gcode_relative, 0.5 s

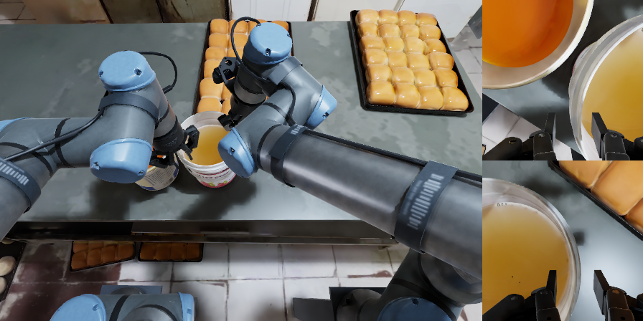R 481 23 176, 16 21 -96, 62 -78 -7, 37. L 371 164 174, 4 -5 -100, 61 -79 6, 36. Camera 63 -1 753, 47 2 -88, 1 -100 -2

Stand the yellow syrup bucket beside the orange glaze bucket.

T1 G91 G1 X-0.2 Y0.0 Z29.4 A-0.1 B0.1 C-0.1 S77.0
T2 G91 G1 X0.2 Y-0.4 Z29.5 A0.1 B-0.1 C0.0 S76.7
